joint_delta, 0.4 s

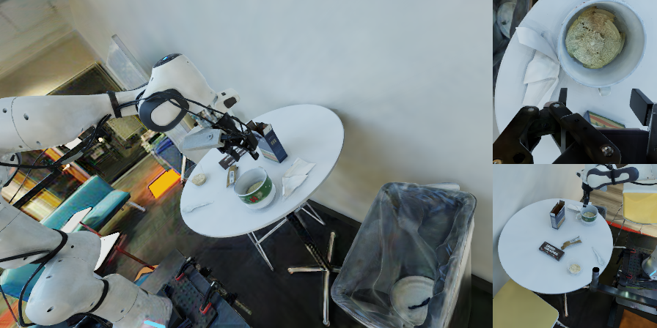R joints -31 1 9 -119 7 124 -41, 536 -194 156, 10 5 -99, -25 97 3, 69. Camera 243 -761 509, 38 78 -50, 60 -62 -50

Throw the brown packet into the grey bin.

R756560453475448555535499
